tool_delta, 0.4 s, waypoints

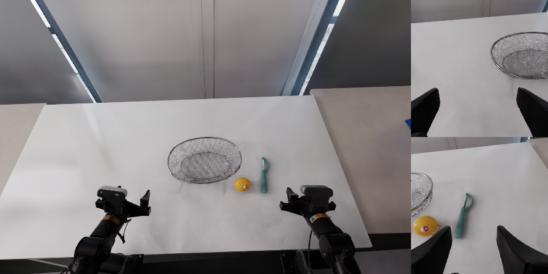R 284 746 288, -7 54 84, 100 10 2, 53. L -252 727 283, 13 51 85, 99 1 -16, 93. Camera 923, -2 83 56, 100 2 0

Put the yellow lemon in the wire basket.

R521508559493449507499 L553614568488458484499
